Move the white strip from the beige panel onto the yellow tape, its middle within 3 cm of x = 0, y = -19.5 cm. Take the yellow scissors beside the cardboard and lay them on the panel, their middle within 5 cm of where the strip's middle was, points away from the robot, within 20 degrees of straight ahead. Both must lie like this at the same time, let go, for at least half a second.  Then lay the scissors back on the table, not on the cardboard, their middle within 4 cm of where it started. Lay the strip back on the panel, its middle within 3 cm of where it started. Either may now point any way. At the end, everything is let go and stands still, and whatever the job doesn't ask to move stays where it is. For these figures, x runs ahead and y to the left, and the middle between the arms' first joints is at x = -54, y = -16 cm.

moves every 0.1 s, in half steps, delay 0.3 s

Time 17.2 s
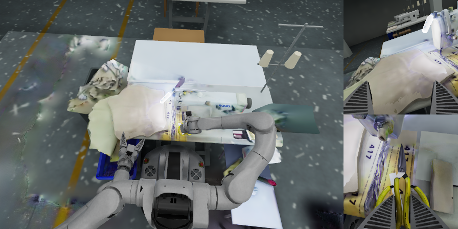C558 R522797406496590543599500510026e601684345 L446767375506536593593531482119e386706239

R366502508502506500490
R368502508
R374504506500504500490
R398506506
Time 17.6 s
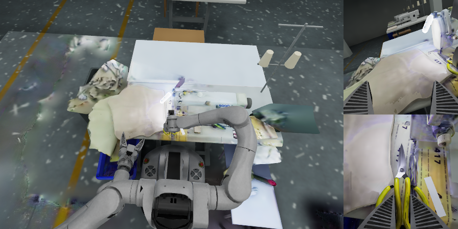C558 R496797407498590543600499505026e578688354 L446767375506536593593531482119e386706239

R416506503
R440510502e438510494
R452512503
R470514504
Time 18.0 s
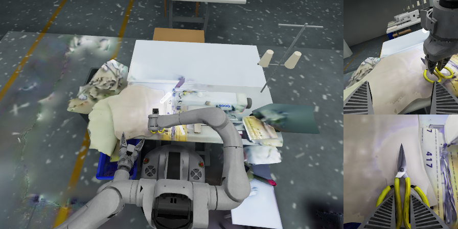C558 R475797409499590543600500502026e558693356 L446767375506536593593531482119e386706239

R480518501
R490518501
R496514502
R498510502
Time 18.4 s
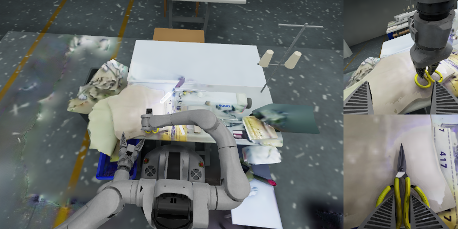C558 R468799410499590543600500503026e550695355 L446767375506536593593531482119e386706239

R498510504
R500506504502498500515
R500502504502498500515
R500500506502498500512
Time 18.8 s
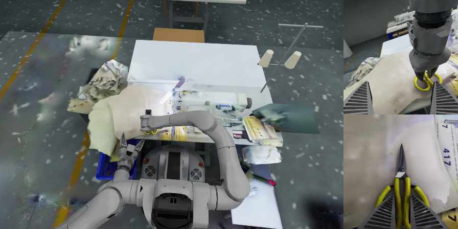C558 R467802409499591542600500502026e549697355 L446767375506536593593531482119e386706239

R502498508
R502498508
R502500508
R500498506
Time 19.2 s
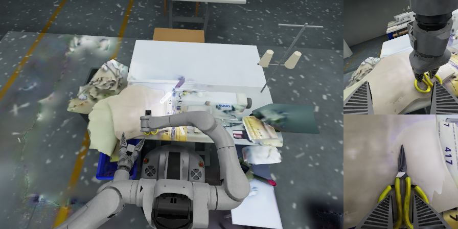C558 R467802409499591542600500503038e549697355 L446767375506536593593531482119e386706239

R500492504
R500484502
R500478502
R500472498
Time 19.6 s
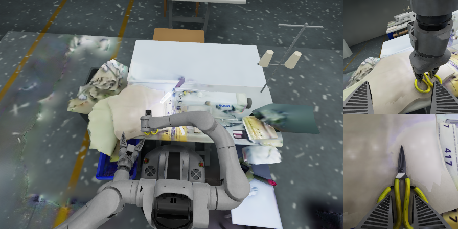C558 R467802410499590543600500503038e549697355 L446767375506536593593531482119e386706239

R500476496
R500482496
R500490496
R500496496
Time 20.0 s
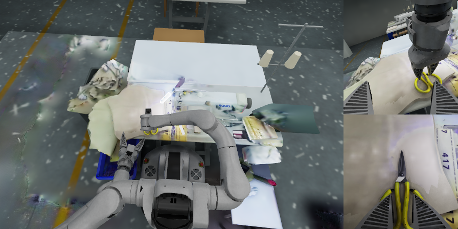C558 R467797410499590543600500504038e550695355 L446767375506536593593531482119e386706239

R500498494
R500498494
R500500496
R500500496
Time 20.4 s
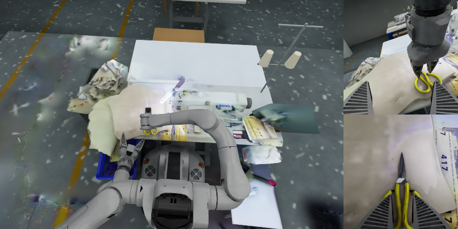C558 R467796410499590544600499504038e550694355 L446767375506536593593531482119e386706239

hold
hold
hold
hold
R500512496
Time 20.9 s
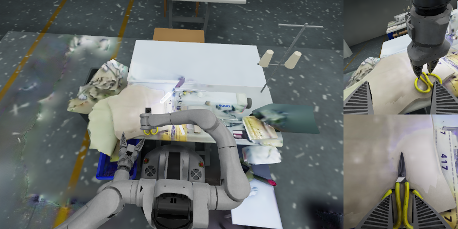C558 R467796410499590543600500504038e550694355 L446767375506536593593531482119e386706239

R498526492
R498534494
R498532498
R498522502
R498516502
R498512504
R500510504
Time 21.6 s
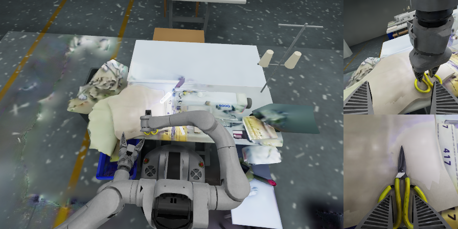C558 R467802408499591542600500503038e549696355 L446767375506536593593531482119e386706239

R500506504502500498476
R500504504502500498476
R500504502500500500489
R502504502500500500490
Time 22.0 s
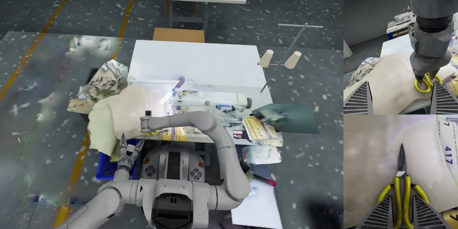C558 R467803409499591542600499503025e549697355 L446767375506536593593531482119e386706239

R500504500500500500490
hold
R500494500
R500486500
R500478502
R498470502
R500478500
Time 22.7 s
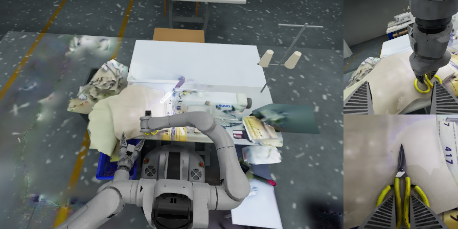C558 R467803409500591542600499503025e549697354 L446767375506536593593531482119e386706239

R500488500
R500496498
R498496498
R498496498
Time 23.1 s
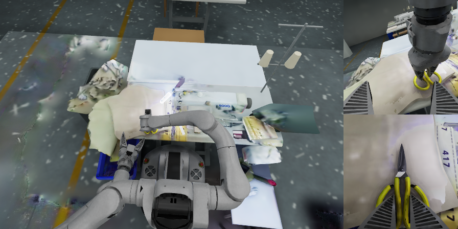C558 R467799409500590543600499503025e549696355 L446767375506536593593531482119e386706239

R498496500
hold
hold
hold
hold
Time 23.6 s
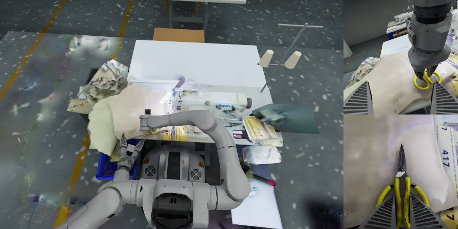C558 R467799409500591542600499503025e550695355 L446767375506536593593531482119e386706239

R512500497
R524498497
R554496497
R580496497
R610496499502498500490
R626494500504496500490
R636492500502494500490
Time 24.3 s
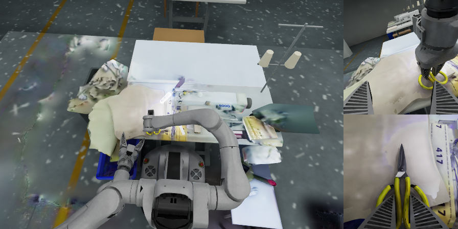C558 R476799406500591541600499503025e559691356 L446767375506536593593531482119e386706239

R634490498502492502490
R638490498502492502490
R636492498502492502490
R634492498e607456439
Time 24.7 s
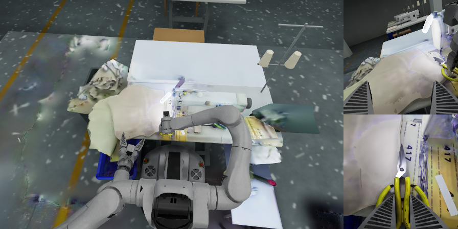C558 R502799405498591542600498509025e582684353 L446767375506536593593531482119e386706239

R634492496e598462432
R630486500
R632490496
R628490492
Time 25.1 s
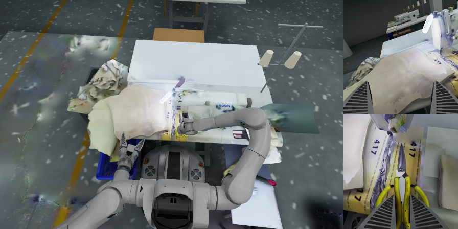C558 R530799403496591542599498512025e604677341 L446767375506536593593531482119e386706239

R626490492
R602502494e565528412
R580512493e550542427
R552530491
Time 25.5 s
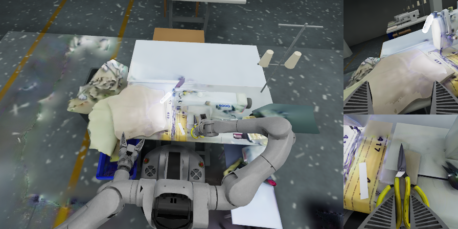C558 R557799400496591542599498512025e620675325 L446767375506536593593531482119e386706239

R532538492
R514534495
R508532496
R502524498e504528498
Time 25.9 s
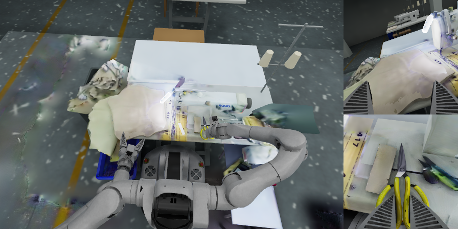C558 R569802400496590543599499512025e628680315 L446767375506536593593531482119e386706239

R502520498e504526496
R504518494
R504514496
R500506500500498498516
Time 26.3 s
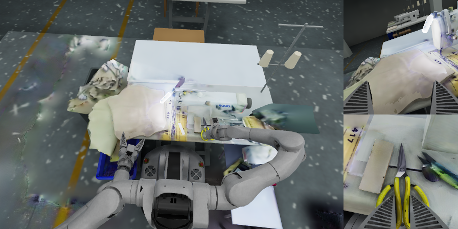C558 R569807400495590543599499512025e628683315 L446767375506536593593531482119e386706239

R500504502500498500516
R500502500500500500513
R500504498
R500504498
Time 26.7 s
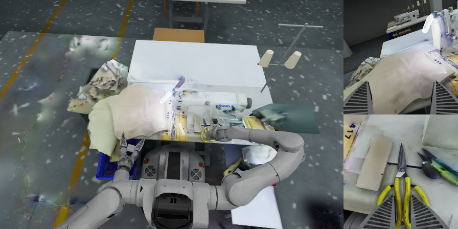C558 R570808399496590543599499512037e628684315 L446767375506536593593531482119e386706239

R498504498
hold
hold
hold
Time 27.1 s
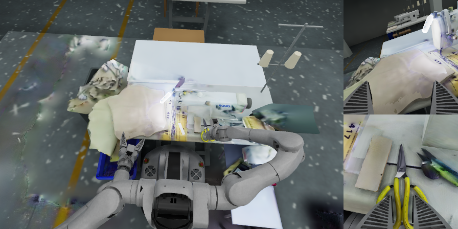C558 R570808399496590542599499512039e628684315 L446767375506536593593531482119e386706239

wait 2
R498486500500498500509
R496474500500498500509
R470456508502498500506
R449448513504498502500
R423460521522488507500e504518496
R411478525539480510500
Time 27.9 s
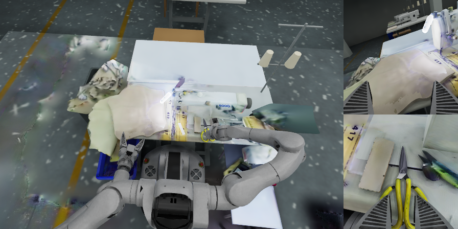C558 R568804400495590543599499513047e628684314 L446767375506536593593531482119e386706239

R413500513541476514500
R420510507541474514500
R414520509539476516500
R406528510537478514500e489584515
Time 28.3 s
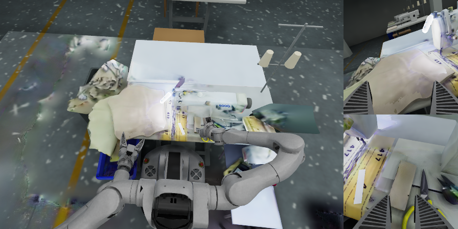C558 R551797406484577562596499526047e629689314 L446767375506536593593531482119e386706239

R412540505521486509500e474576542
R426556497
R440542502
R456532501
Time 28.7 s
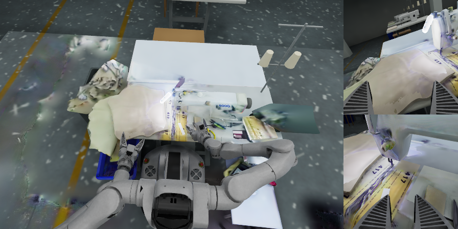C558 R533799411468556576592498540047e627701316 L446767375506536593593531482119e386706239

R476522499
R484516499e491520509
R496510500e496514500
R504512496
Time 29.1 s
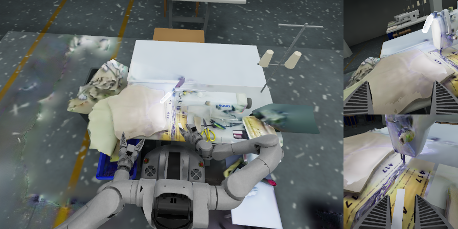C558 R523804412467556576591499541047e622707324 L446767375506536593593531482119e386706239

R506508500
R506506500
R504504500
R504504500
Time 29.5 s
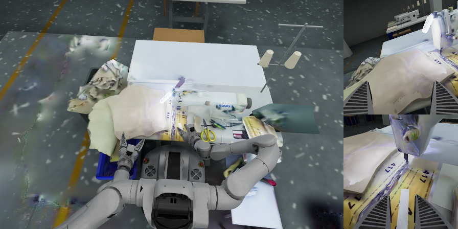C558 R522805412467556575591499541047e621709325 L446767375506536593593531482119e386706239

R504502500
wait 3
R502506500
R502510500
R500510498
R496508498
R496504500
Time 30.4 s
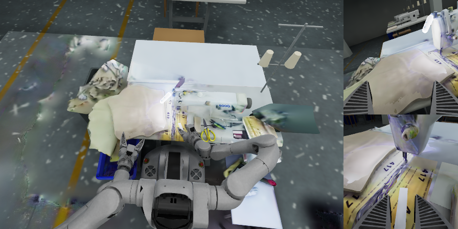C558 R523806412468557575591499540047e620709325 L446767375506536593593531482119e386706239

R496502500
R494500500502498500495
R494500498502498500495
R494500500502498500495
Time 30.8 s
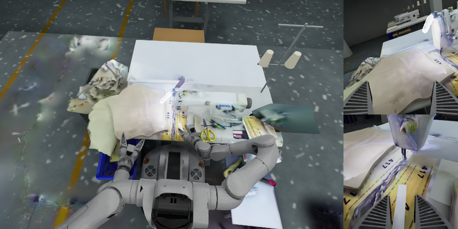C558 R524808412468558575592499540047e620710325 L446767375506536593593531482119e386706239

R496500500502498502495
R496500500502498502495
R496502498500500500495
R496502498500500500495
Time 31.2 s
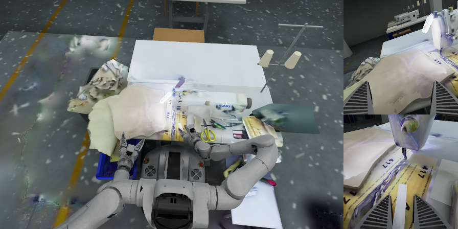C558 R523808412468557575591498541039e620710325 L446767375506536593593531482119e386706239

R496502498500500500495
R498504498500500500495
R500504498500500500495e504508492
R502504500500500500495e504508492
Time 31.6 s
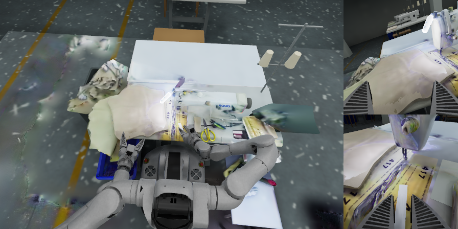C558 R523808412467557576591498541031e620711325 L446767375506536593593531482119e386706239

R502506498500498500495
R500504498500498500495
R502504500500500500495
R504504500500500500495
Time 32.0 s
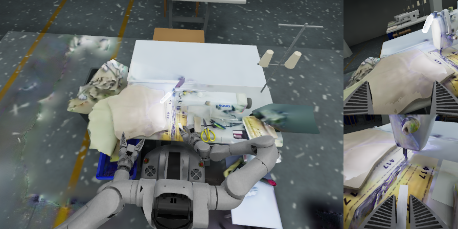C558 R522808412467556576591499541023e620712324 L446767375506536593593531482119e386706239

R504504500500502500495
R504504500500502498495
R504504500500500498495
R504504500500500500495
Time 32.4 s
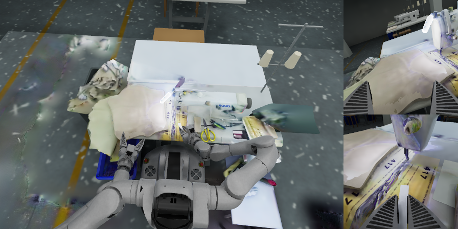C558 R522808412466556575591499541016e620712324 L446767375506536593593531482119e386706239

R506504500500500500495
R506504500500500498495
R504498500498500498509
R504490500
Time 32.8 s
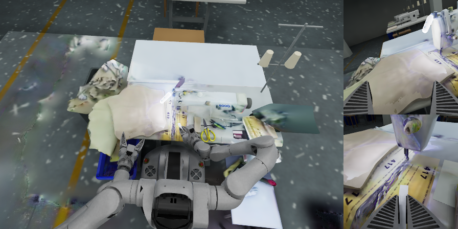C558 R522808412466556576591499541014e620712324 L446767375506536593593531482119e386706239

R504478500
R500468500
R498466502
R498470504
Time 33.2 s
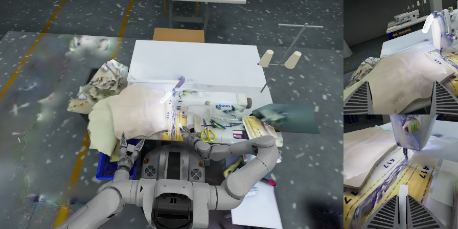C558 R523807411467557575591498541014e621710324 L446767375506536593593531482119e386706239

R498482502e506502492
R498492502e504506492
R498496500
R494494500
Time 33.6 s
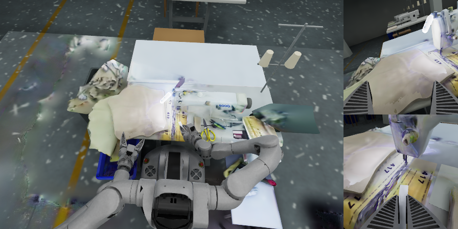C558 R523802412467557575591498541014e622708323 L446767375506536593593531482119e386706239

R494494500
R494494500
R496496500
R496496500
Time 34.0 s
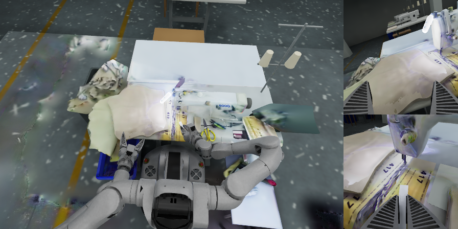C558 R523802412467558575591498541014e622709322 L446767375506536593593531482119e386706239

R496498500
hold
hold
hold
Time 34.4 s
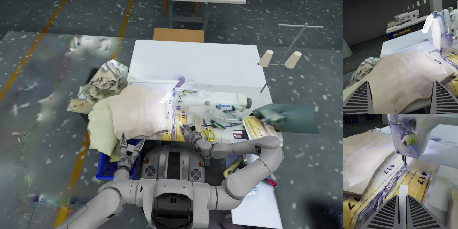C558 R523802412467557575591498541014e622709323 L446767375506536593593531482119e386706239

R490494501
R478488503
R452482505
R432478506
R402480504500504500500
R382484505e416546569
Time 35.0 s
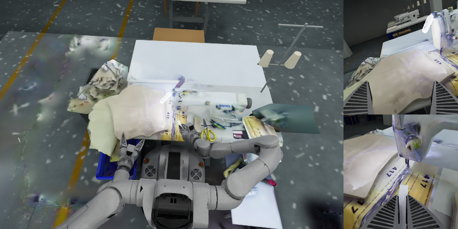C558 R518799413467557576591498541014e618710327 L446767375506536593593531482119e386706239

R370496502498504502500e402556562
R376514498494506500500
R384516497496504500500
R390504505
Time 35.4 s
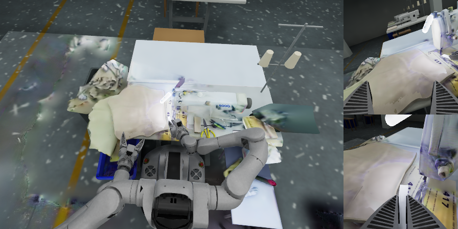C558 R497793417469555578593498538014e603712339 L446767375506536593593531482119e386706239

R403484520506500502500
R417498513e409492524
R440510508e431500512
R454514505
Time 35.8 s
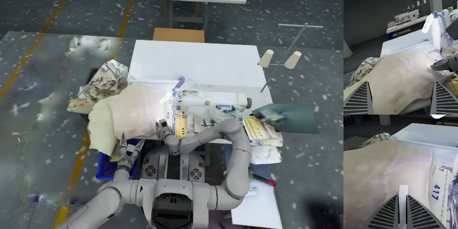C558 R476796417470556577593500536014e582712351 L446767375506536593593531482119e386706239

R472518502
R480520499
R488516499e470488506
R494516498e472480508
